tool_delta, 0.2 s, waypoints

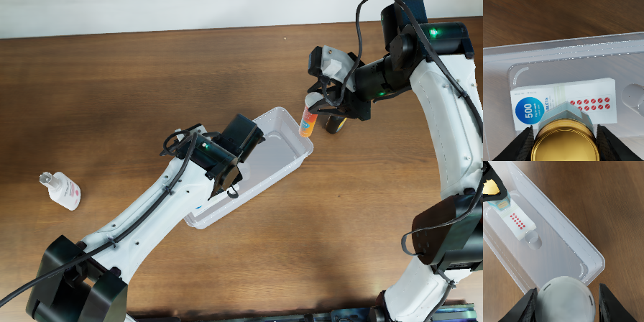R 135 643 362, -69 72 7, 11 1 99, 36. L -71 774 259, -16 95 28, 88 1 48, 39. Camera 893, 0 93 36, 100 0 0

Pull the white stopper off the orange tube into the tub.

R519481505500503500464 L500499515504504490461
